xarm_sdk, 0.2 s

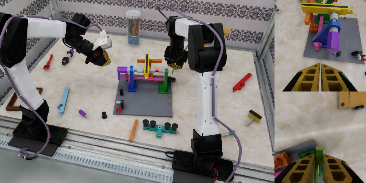R 426 -158 84, 24 -5 -97, -18 -98 1, 11. L 319 126 142, 21 -70 -68, -96 -27 -2, 0. Camera -433 -181 755, 69 17 -70, 23 -97 -1
right.set_servo_cartesian([426.0, -157.8, 84.3, 179.7, -14.0, -10.0])
right.set_gripper_position(101)
left.set_servo_cartesian([319.2, 126.5, 141.9, -178.4, -46.9, -75.4])
left.set_gripper_position(0)

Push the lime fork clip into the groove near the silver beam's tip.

right.set_servo_cartesian([416.0, -142.6, 115.4, 181.4, -15.5, -1.6])
right.set_gripper_position(0)
left.set_servo_cartesian([303.6, 111.8, 130.6, -180.7, -49.4, -78.3])
